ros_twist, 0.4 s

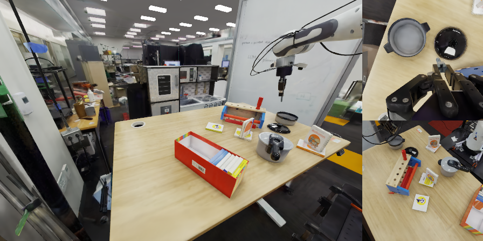R 601 -321 207, -21 -4 -98, -29 96 2, 18. Camera 241 647 406, 77 -46 -45, -50 -86 2

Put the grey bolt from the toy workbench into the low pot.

twist: {linear: {x: -0.057, y: -0.102, z: -0.084}, angular: {x: -0.03, y: 0.10, z: 0.00}}
gripper: {position: 0.000}
